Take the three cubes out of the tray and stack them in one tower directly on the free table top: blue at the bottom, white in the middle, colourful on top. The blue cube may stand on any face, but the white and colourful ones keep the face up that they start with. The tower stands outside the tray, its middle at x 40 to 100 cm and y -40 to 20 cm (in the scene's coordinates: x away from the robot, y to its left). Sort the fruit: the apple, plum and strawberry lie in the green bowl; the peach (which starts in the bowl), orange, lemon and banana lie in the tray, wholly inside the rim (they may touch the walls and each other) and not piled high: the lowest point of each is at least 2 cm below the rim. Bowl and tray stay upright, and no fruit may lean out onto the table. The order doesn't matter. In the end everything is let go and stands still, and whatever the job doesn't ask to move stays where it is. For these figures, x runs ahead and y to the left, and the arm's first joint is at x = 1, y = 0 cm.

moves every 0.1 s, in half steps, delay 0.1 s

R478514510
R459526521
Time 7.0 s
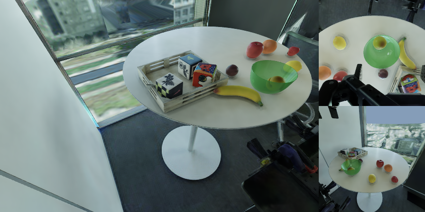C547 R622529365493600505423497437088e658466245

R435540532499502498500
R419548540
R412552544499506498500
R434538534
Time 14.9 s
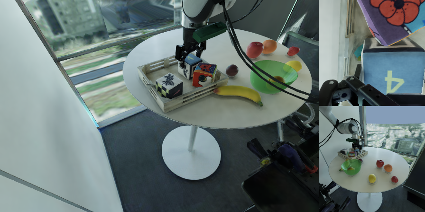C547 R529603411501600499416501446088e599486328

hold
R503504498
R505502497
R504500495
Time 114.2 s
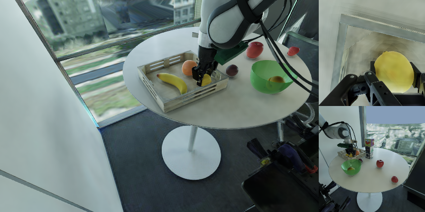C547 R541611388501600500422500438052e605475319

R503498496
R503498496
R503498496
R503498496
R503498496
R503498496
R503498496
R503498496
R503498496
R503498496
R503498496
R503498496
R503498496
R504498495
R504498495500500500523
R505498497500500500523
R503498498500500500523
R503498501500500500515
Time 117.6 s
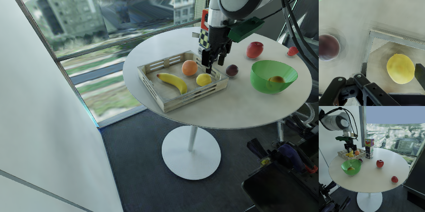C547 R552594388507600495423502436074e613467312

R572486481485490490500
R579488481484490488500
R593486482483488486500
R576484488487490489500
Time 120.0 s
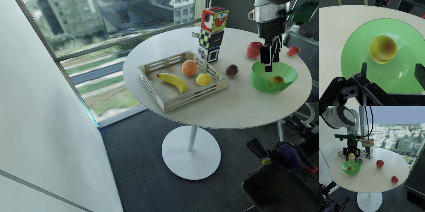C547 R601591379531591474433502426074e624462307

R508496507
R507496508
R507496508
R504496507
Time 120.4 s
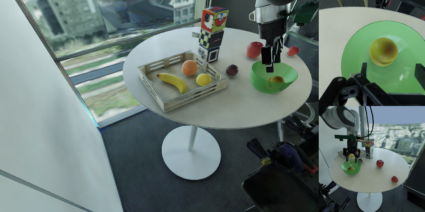C547 R603591379531591473433501426074e625462307

R501496506
R497496504
R495496503
R495496503
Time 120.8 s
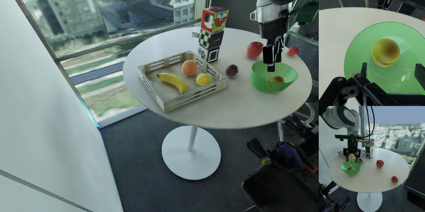C547 R603591379531591473434501425074e625462307

R497498502
hold
hold
hold
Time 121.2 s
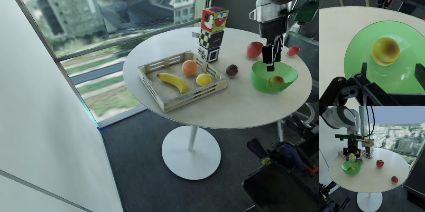C547 R603591380531591474434501425074e625462307

hold
R508524493
R517548489
R521566484
R523576483
R518570483
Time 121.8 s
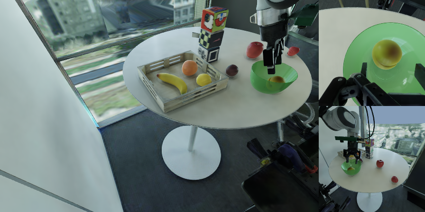C547 R605595379532591473434501425074e624463308

R516560487
R512550489
R510542492
R510538492
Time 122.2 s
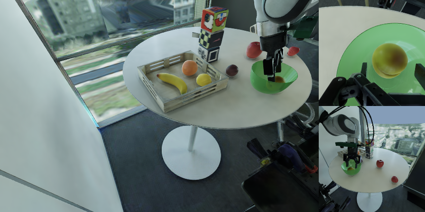C547 R607602377533590473434501425074e623464310

R508534493
R508534493
R509532491
R509532491
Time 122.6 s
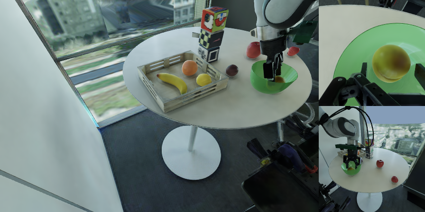C547 R608605376533591473435501424074e623464311

R507528492
R506522494
R505518497
R503516498
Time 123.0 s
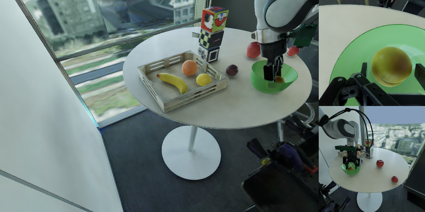C547 R608606375533590473435501424074e623465312

R503516498
R503516498
R503514498
R503510498
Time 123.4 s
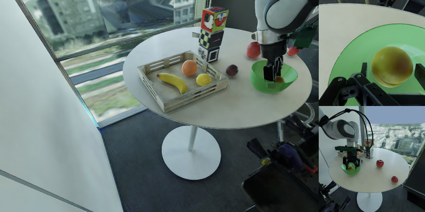C547 R609608375532591473435501424074e623465312

R502504499
hold
hold
R496498500
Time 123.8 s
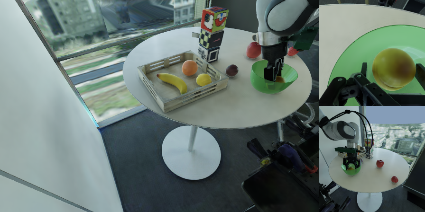C547 R609609375532591473434501425074e623465312

hold
hold
hold
hold
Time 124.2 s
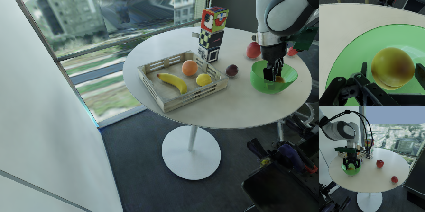C547 R609609375532591474434501425074e623465312

hold
R500498500500498500460
R500498500500498500460
R500498500500498500460
R500498500500500500460
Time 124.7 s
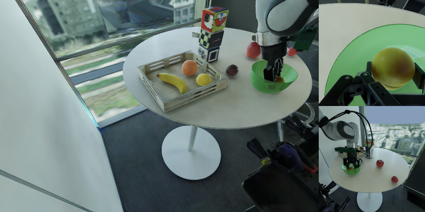C547 R609609375532591474434501425059e623465312

R500500500500500500460
R500500500500500500460
R500500500500500500460
hold
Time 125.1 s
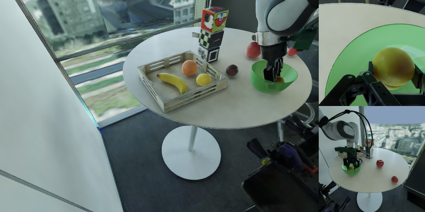C547 R609608375532591474434501425056e623465312

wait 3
R492474507
R483450514
R458414528501500502490
R437384535501502502490
R410376541504506507490
R390380541506510510490
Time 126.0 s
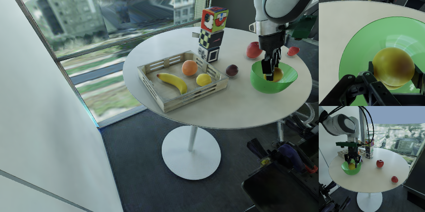C547 R602596381531592477434503425056e623463309

R390406534506510510490
R396428526503510510490
R403446522502510508490
R430466514498510505490
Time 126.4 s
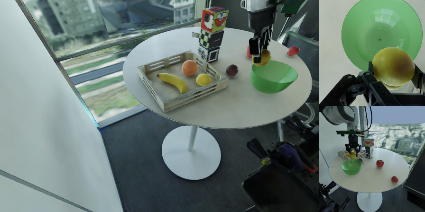C547 R589584387526595482432504427056e623462307

R426472516498510505490
R419476520499510507490
R406476525499510507490
R421482519497508506490
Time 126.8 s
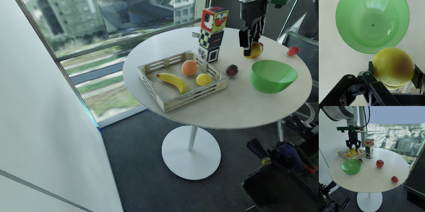C547 R580579390522596484429505430056e622463307

R417484519497508506490
R414484523498508505490
R403482527499508507490
R418486518498506505490
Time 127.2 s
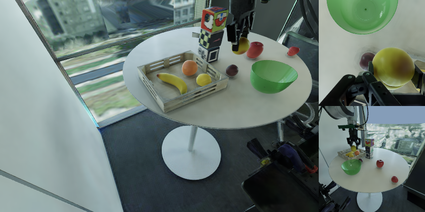C547 R570576394518597487427505432056e619465309

R414488518498508505490
R410490520498508505490
R401488523499510507490
R418492518497508506490
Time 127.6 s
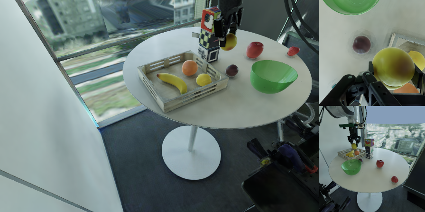C547 R559573398515598490425505434056e616467312

R415496520497506506490
R410498523497508506490
R397498525499508507490
R416500517498506505490
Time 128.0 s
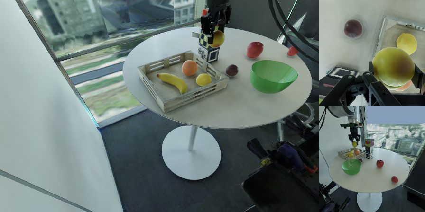C547 R548571402511599493423504436056e612470315

R411508517498506505490
R409512521499508507490
R398516527500508509490
R413516521499506507490
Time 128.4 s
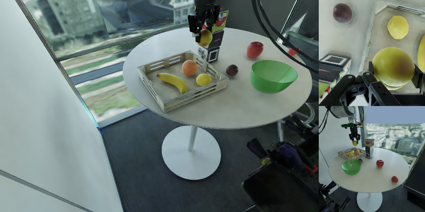C547 R536571406508600495421503439056e607474319

R410528523499506507490
R406538525502508508490
R397548530503508510490
R416542522502506508490
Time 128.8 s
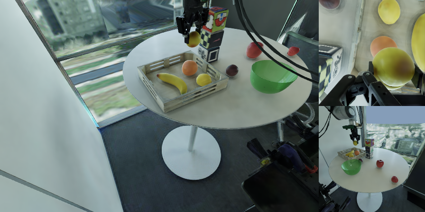C547 R526574409505600498419503442056e602480323

R422554520501504506490
R427564520501504506490
R423576522502504508490
R436564517501504506490
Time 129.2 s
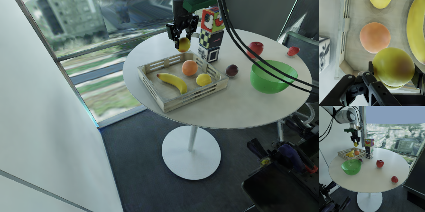C547 R519580412503600499418502443056e598485326

R443574513
R451580511
R455582509
R460574506
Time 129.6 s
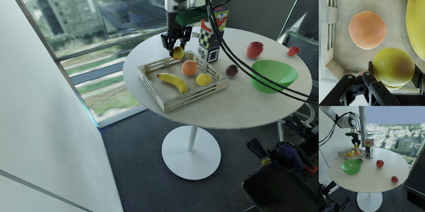C547 R513590414501600500417501444056e594492330

R466566505
R471556505
R474548503
R476542502
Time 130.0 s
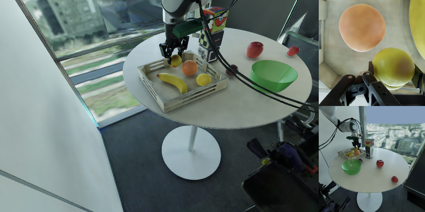C547 R511600415501600500417500444056e591497332

R478536501
R479528500
R481526499
R481526499
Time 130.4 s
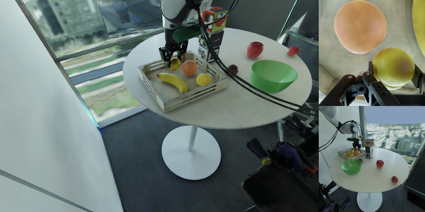C547 R511604415501600499417500444056e590499333

R481528499
R482530496
R483526498
R483522498
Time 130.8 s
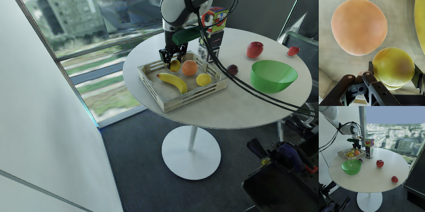C547 R511606415501600499417500444056e590500333

R483516498
R483512498
R483510498
R483510498
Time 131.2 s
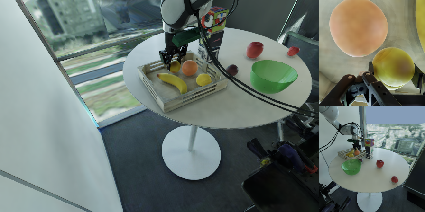C547 R510607415500600499417500444056e590501333

R485510497
R490508499
R496506500
hold
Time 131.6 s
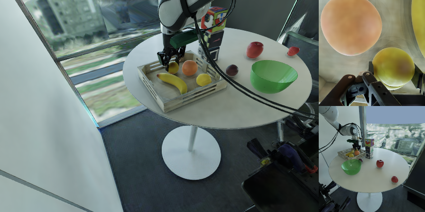C547 R508608415500600500417500444056e588502333

hold
R504502500
R503502498
R503502498
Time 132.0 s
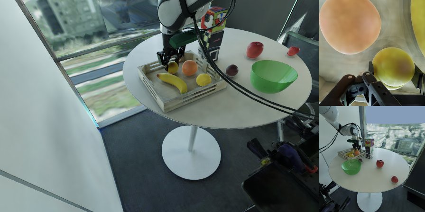C547 R508608415500600500417500445056e588503333

R503502498
R503502498
R503502498
R503502498
R503502498
R503502498
R503502498
R503502498
R503502498
R503502498
R503502498
hold
R503502498499500498521
R503500498499500498521
R503500498499500498521
R499498503501498502514
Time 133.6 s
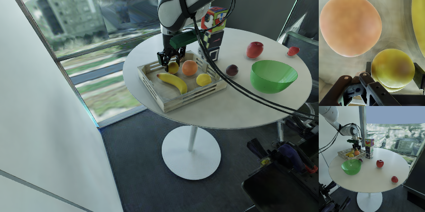C547 R509609414501600499417500445067e588503333

R496490505501498502505
R494486506
R494486506
R495488503
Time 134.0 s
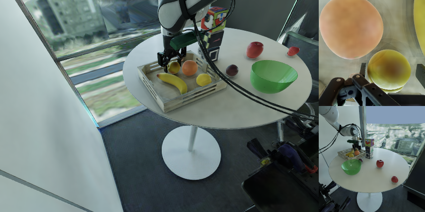C547 R509609415501600499417500444077e588504333

R498492501
R499494498
R501496497
R501498497
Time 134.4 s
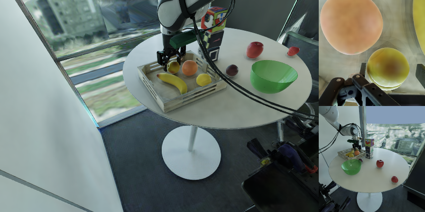C547 R508609415501600499417500444077e588503333

R501470497
R501442497
R527416487
R552400478
R579420465
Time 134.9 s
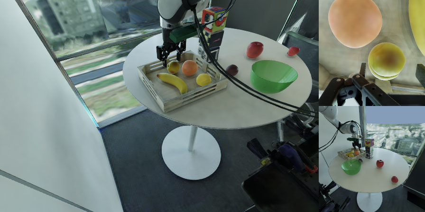C547 R509601416500600500417500444077e590500332

R598446454
R609472444
R585490451
R583500452499502503512
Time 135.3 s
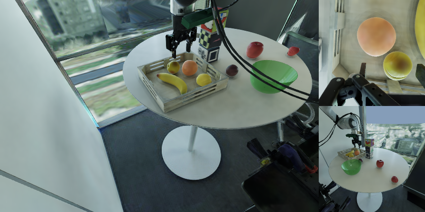C547 R520591413502600499417501444077e596488328

R583502452500502504512
R592502451502502503509
R575500458
R581498460
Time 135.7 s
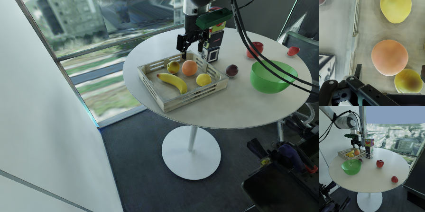C547 R532592409502600499417501444088e602480324

R586496461
R596498463
R577498471
R582496479
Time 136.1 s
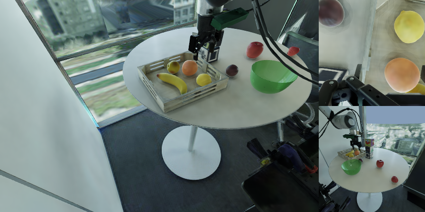C547 R545591405503600499417502444088e609473319

R584496487
R595496493
R575498495
R576496501
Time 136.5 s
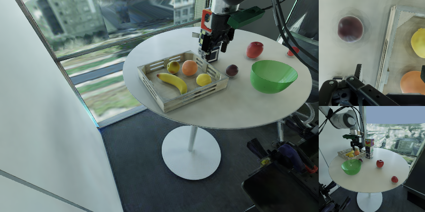C547 R557591404503600499417501444088e614470316

R576496508
R584496515
R567498513
R568498519
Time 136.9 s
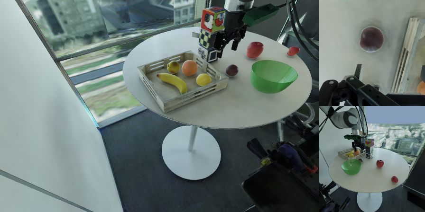C547 R569590407503600499417501444088e618468315

R569498526
R578498532
R561498528
R561498532
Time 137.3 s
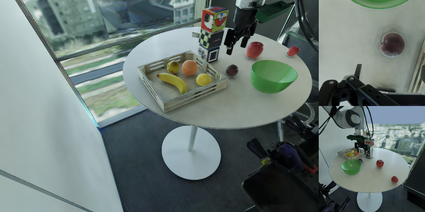C547 R578590411502600498417501444088e620467316

R563498538
R569498546
R555498541
R553498550
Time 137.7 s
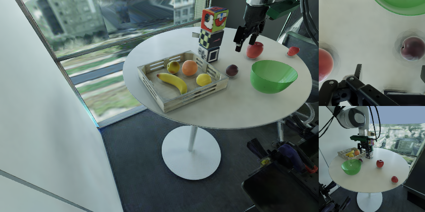C547 R589590415502600499417501444088e623467317

R553500558
R560502567
R548506558
R551508563
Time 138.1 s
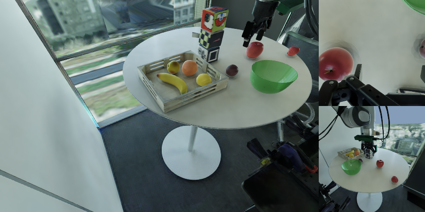C547 R598588422501600500417501444088e625468319

R550510566
R551508568
R545508560
R537510555
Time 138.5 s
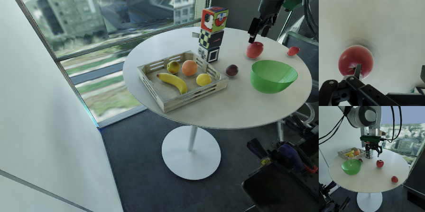C547 R606588429501600501417501444088e626470322

R530510550
R524508544
R521508541
R518508536
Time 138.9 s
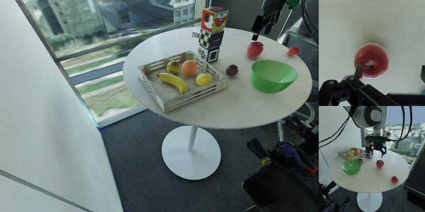C547 R612588434501600501417501444088e627472326

R511508528
R509508525
R509508525
R510508526
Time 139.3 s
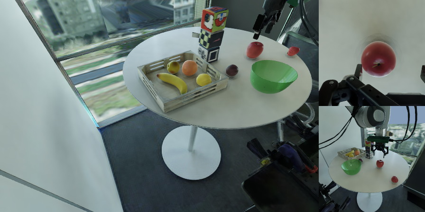C547 R614588437501600500417501444088e627473328

R513508527
R511508524
R507508521
R503508517
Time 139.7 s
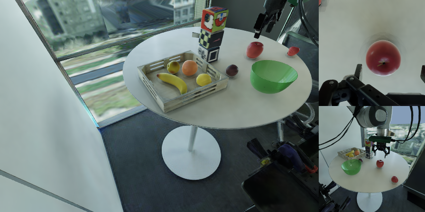C547 R616588439501600500417501444088e628474329

R501508513
R500508512
R500508512
R500508512
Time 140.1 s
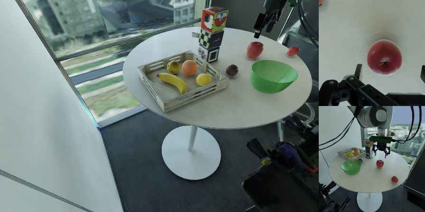C547 R616588440501600500417501444088e628475330

R500506509
R500504504
hold
hold
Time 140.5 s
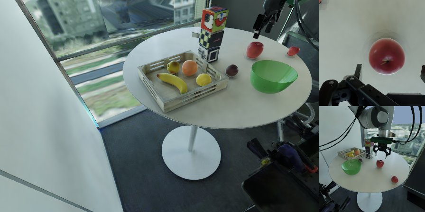C547 R616590441500600500417500445088e627476331

R499496498
R499498498
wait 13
R498524501
R496548505
R497568506
R497576511
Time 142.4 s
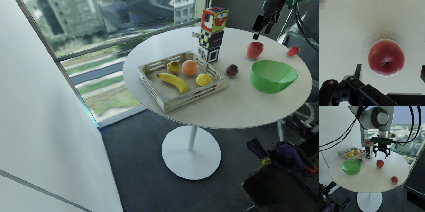C547 R616592440500600499417500445088e627477332

R496572514
R496552514
R496540514
R496532514
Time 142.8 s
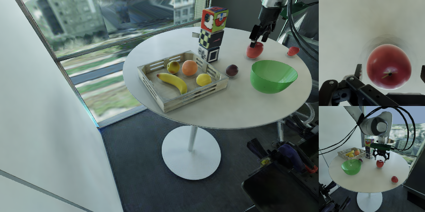C547 R616601440501600497417499445088e626480335

R496530514
R496530514
R495526512
R495526512
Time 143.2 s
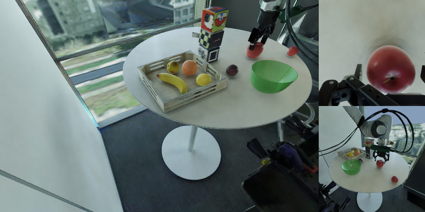C547 R616604440501600498417500445088e626481337

R496526509
R496526509
R495526507
R496520509
